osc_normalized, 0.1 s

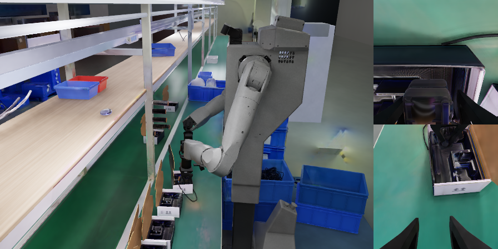R 356 -138 125, -13 72 -68, 99 17 -1, 34. L 345 71 62, 4 1 -100, -25 97 0, 50. Camera 101 1728 1019, 13 -93 -34, -99 -14 0

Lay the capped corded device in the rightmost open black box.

[0.000, 0.000, 0.000, 0.000, 0.000, 0.000, 0.25, -0.005, 0.000, -0.016, 0.000, 0.000, 0.000, 0.79]
